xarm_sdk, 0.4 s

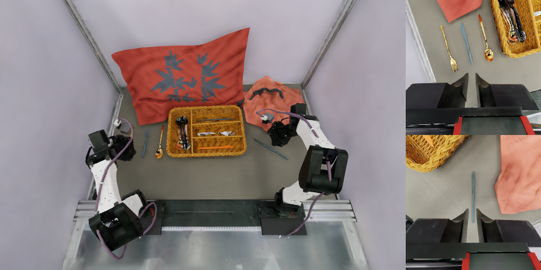R 301 -312 85, 29 39 -88, 80 -60 0, 19. L 235 355 137, 68 -18 -71, -25 -97 1, 18. Camera -165 -2 963, 50 4 -86, 0 -100 -4
right.set_servo_cartesian([300.8, -312.3, 84.6, -179.9, -28.8, 53.0])
right.set_gripper_position(185)
left.set_servo_cartesian([235.2, 354.9, 137.0, 179.2, -44.5, -14.2])
left.set_gripper_position(178)

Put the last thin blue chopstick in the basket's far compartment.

right.set_servo_cartesian([301.2, -313.3, 77.3, -178.9, -29.4, 52.3])
right.set_gripper_position(179)
left.set_servo_cartesian([235.1, 354.7, 136.9, 179.1, -44.4, -14.2])
left.set_gripper_position(177)
